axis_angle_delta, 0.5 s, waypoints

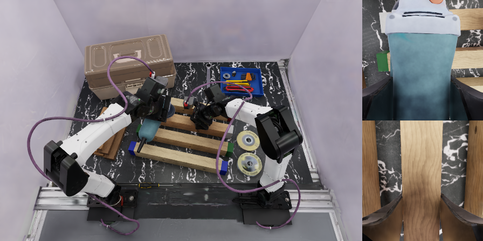R 332 -45 53, 14 63 -77, 97 -22 0, 44. L 291 125 197, 58 -15 -80, -26 -97 0, 58. Camera -179 11 947, 51 2 -86, 1 -100 -2

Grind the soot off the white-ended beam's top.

right position: 0.0 -0.1 0.2; rotation: -0.54 0.59 -0.60 0.3; gripper: 0.0
left position: 0.6 -0.3 0.6; rotation: -0.40 -0.92 0.01 2.0; gripper: 1.8
